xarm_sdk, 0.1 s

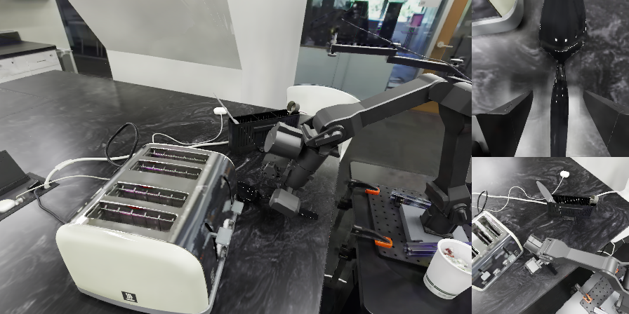R 410 133 18, 33 0 -94, 0 -100 0, 65. Camera 361 618 468, 27 -79 -55, -94 -34 3
arm.set_servo_cartesian([410.1, 133.0, 18.0, 179.8, -19.5, 0.1])
arm.set_gripper_position(646)

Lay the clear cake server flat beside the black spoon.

arm.set_servo_cartesian([412.5, 130.6, 42.0, 180.2, -20.0, -0.1])
arm.set_gripper_position(796)
